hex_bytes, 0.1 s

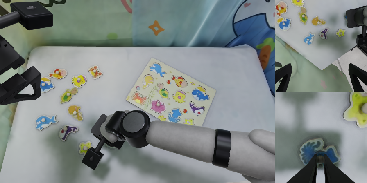R -54 588 66, -6 99 -12, -87 0 49, 11. L -203 291 137, 3 100 -1, 75 -3 -66, 89. Camera 607, 6 93 38, 100 -6 0

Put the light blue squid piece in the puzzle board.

7E47E879D7F27FB85AFFF800800800800800800026
